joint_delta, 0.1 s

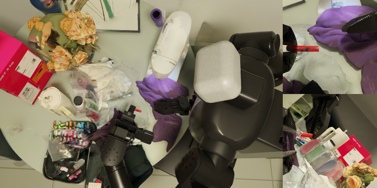R joints 37 -17 42 -98 -26 -41 4, 236 22 153, 89 45 0, 36 -71 -60, 35. L joints -26 60 -40 -117 -42 -41 -47, 338 86 170, 12 -59 -80, 2 81 -59, 9. Camera 192 287 1258, 12 -26 -96, -90 -43 0

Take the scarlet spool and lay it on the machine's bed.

R483497517503493502482499 L508502505491459480541491
